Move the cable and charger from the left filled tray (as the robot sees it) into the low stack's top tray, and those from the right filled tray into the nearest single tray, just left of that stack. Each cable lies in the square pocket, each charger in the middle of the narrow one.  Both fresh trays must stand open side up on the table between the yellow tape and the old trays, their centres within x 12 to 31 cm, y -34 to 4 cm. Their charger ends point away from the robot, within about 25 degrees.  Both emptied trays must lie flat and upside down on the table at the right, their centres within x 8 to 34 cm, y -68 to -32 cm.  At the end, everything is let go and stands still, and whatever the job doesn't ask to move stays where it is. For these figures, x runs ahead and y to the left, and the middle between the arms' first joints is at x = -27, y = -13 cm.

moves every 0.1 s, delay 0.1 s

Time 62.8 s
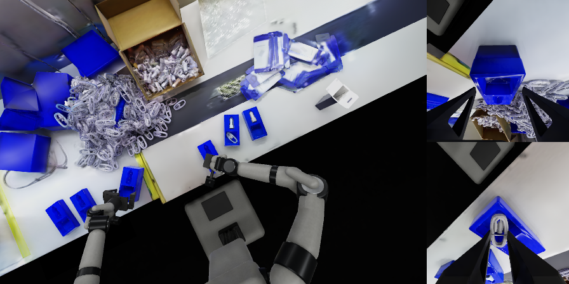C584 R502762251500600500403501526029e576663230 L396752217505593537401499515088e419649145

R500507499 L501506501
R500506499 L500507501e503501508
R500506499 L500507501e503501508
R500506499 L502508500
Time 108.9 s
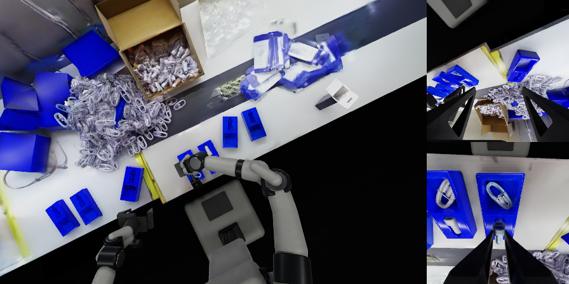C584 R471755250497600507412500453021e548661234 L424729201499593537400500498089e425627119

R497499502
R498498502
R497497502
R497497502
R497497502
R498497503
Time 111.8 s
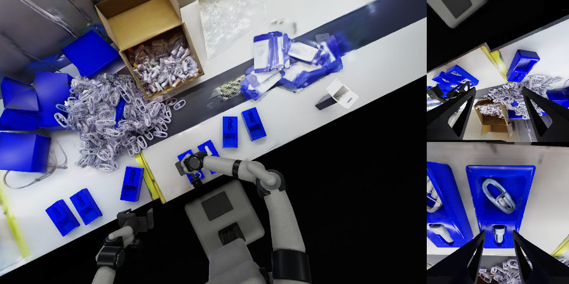C584 R470761251496600507412500453063e545665233 L424729201499593537400500498089e425627119

R499500500500500500527
R500500500500500500512
hold
hold
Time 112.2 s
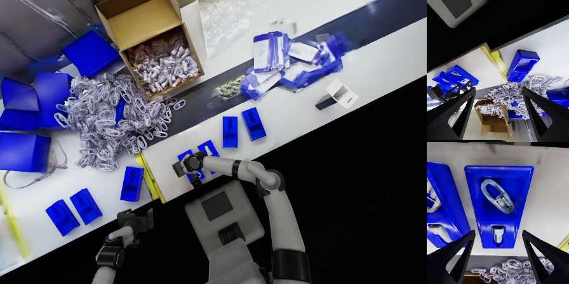C584 R470761250496600507412500453088e546665233 L424729201499593537400500498089e425627119

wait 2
R509487505500502500500
R517474510501504500500
R527476518502508501500
R533485525503510500500
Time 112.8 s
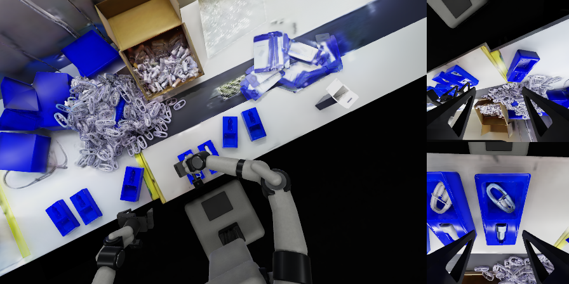C584 R476754254495600508409499459088e553661234 L424729201499593537400500498089e425627119

R535493522502509500500
R535497518502509500500
R533497517501509501500
R532496520502509501500
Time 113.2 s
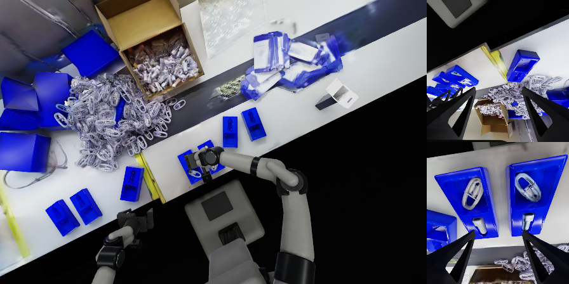C584 R490754261496599510404500471088e562657233 L424729201499593537400500498089e425627119

R533497521502509500500
R533498518502509500500
R532497517502509501500
R532497518502509501500
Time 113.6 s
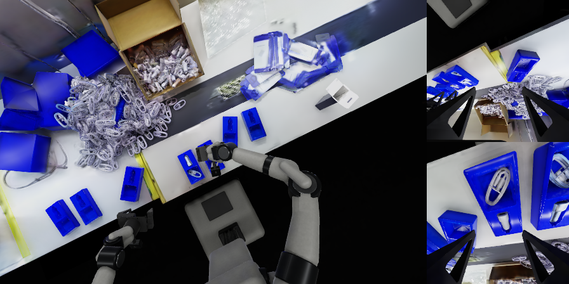C584 R501754268497599513402500481088e569654232 L424729201499593537400500498089e425627119

R533497520502509500500
R532497519501509500500
R531498518501509500500
R529498518502509500500
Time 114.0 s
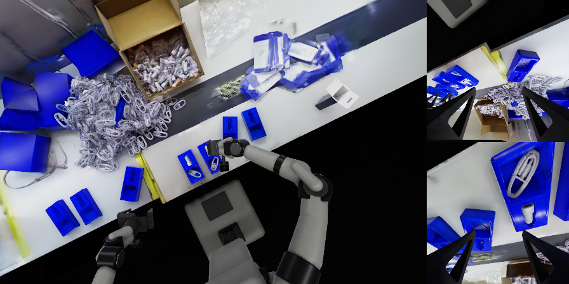C584 R513754274499599514400500491088e574652231 L424729201499593537400500498089e425627119

R525498515502507500500
R519498511501506500500
R515499509501505500500
R509503507501503501500
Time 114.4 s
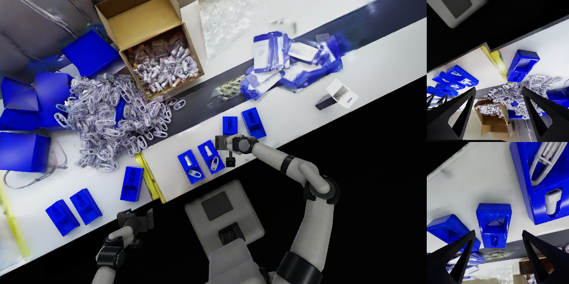C584 R520753279500599516400500500088e577651229 L424729201499593537400500498089e425627119

R504506504
R503508502
R501507501
R501506502
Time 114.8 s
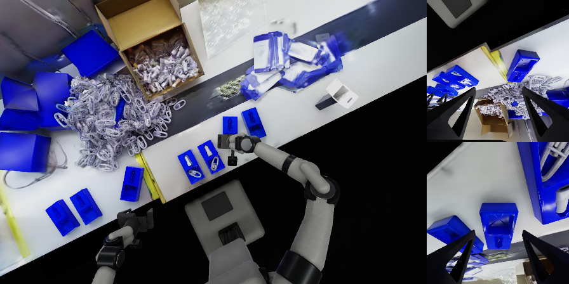C584 R523756279501599516400500501088e578652229 L424729201499593537400500498089e425627119

R499506502
R499506502
R499505501
R498502501
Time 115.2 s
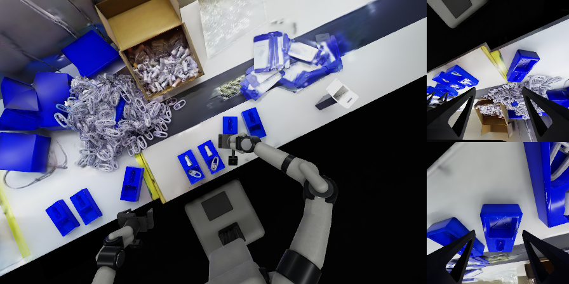C584 R523758279500599516400500501088e577653230 L424729201499593537400500498089e425627119

R498500502
R498499502
R498500501
R498500501
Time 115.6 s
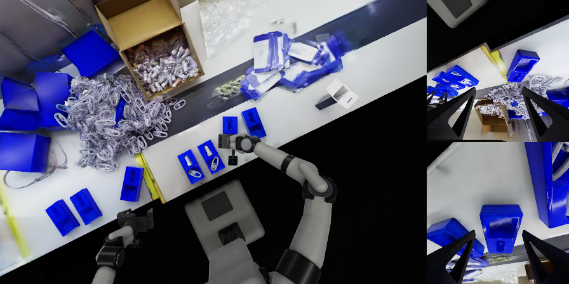C584 R523759280500599516400500501088e577654230 L424729201499593537400500498089e425627119

hold
hold
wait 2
R499502498
R499503496
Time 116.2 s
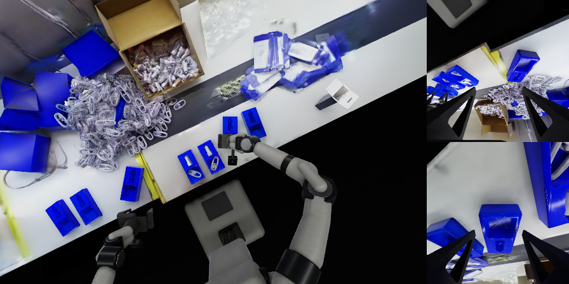C584 R523759280500599517400500501088e577654230 L424729201499593537400500498089e425627119

R498505494
R498505495
R497506494
R497507494
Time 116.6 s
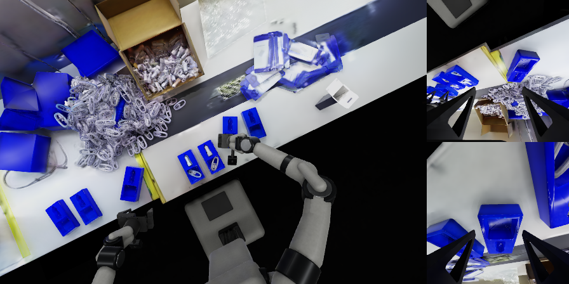C584 R522760280500598518400500502088e577655230 L424729201499593537400500498089e425627119

R498507495
R499508496
R499507497
R500505498
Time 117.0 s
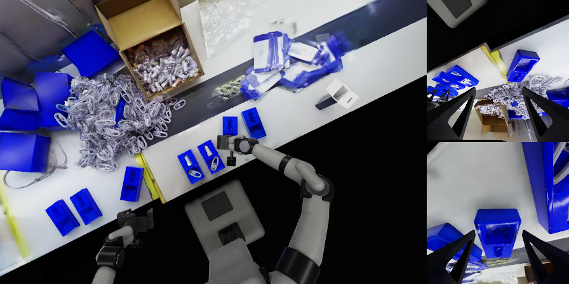C584 R521762279499599517400499501088e576656230 L424729201499593537400500498089e425627119

R500505499
R500506500
R501507499
R501505498
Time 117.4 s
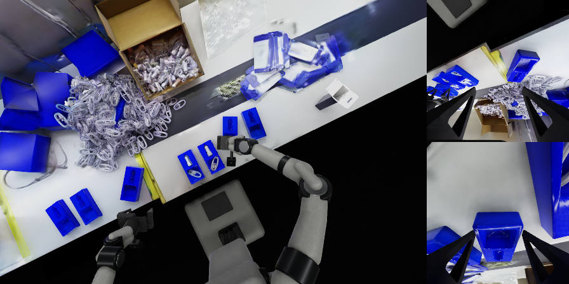C584 R522765278500599517400500501088e576658230 L424729201499593537400500498089e425627119

R500505499
R500506500
R500507499
R500504498
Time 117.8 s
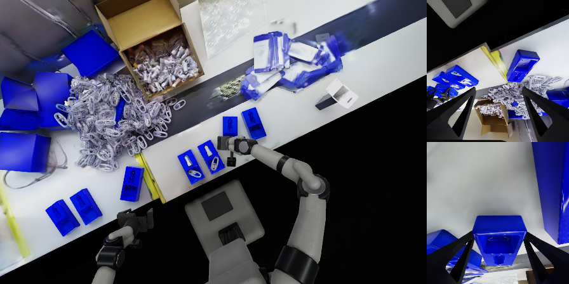C584 R522767278500599517400500501088e575659230 L424729201499593537400500498089e425627119

hold
hold
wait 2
R499500500500500499495
R500500500500500499495
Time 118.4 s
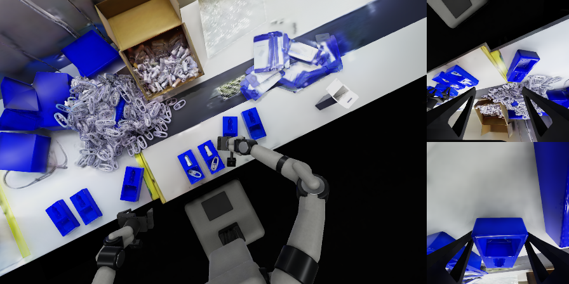C584 R522767278500599517400500501086e575659230 L424729201499593537400500498089e425627119

R499500500500500500495
R500500500500500500495
R501500500500500499495
R501500500500500499495
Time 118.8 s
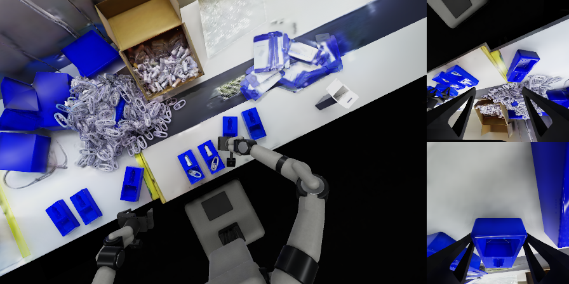C584 R521767278500599517400500501080e575659230 L424729201499593537400500498089e425627119

R500500501500500500495
R500500500500500500495
R500500500500500500495
R501500500500500500507
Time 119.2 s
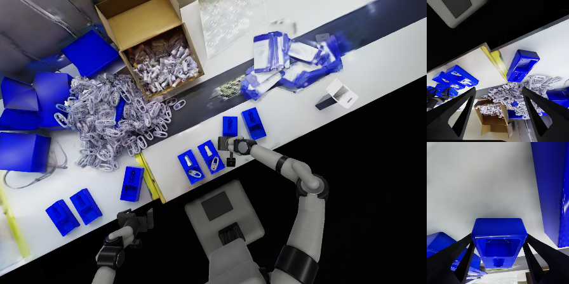C584 R521767278500599517400500501080e575659230 L424729201499593537400500498089e425627119

hold
hold
hold
R500489500498504506500
R499478500495509513500
